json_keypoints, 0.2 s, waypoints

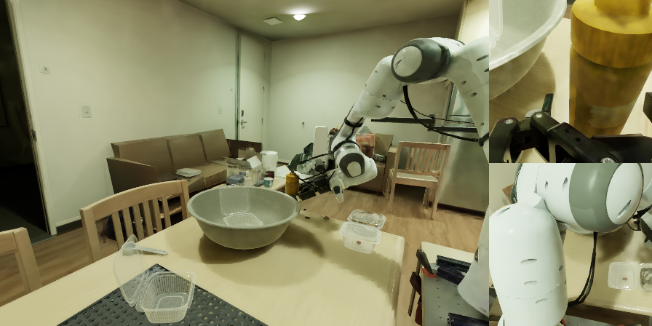R 615 -203 89, 85 30 -43, 34 -94 1, 88. Camera 229 747 463, 54 -81 -23, -83 -56 2
{"arm": {"points": [513.3, -240.0, 140.1, 597.0, -152.9, 88.1, 633.7, -253.9, 89.0]}}

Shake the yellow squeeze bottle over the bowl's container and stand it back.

{"arm": {"points": [513.6, -239.1, 140.2, 597.1, -151.2, 89.3, 634.2, -252.4, 89.3]}}
